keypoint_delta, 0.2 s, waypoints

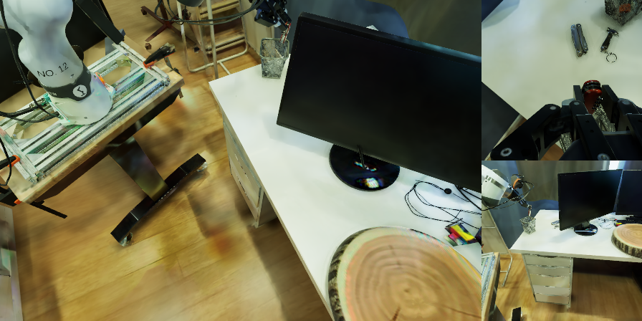R 127 521 724, 68 71 -19, -45 20 -87, 26. Camera 733, -1 89 45, 100 1 0

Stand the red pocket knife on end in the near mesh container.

R497490508486506479512493521
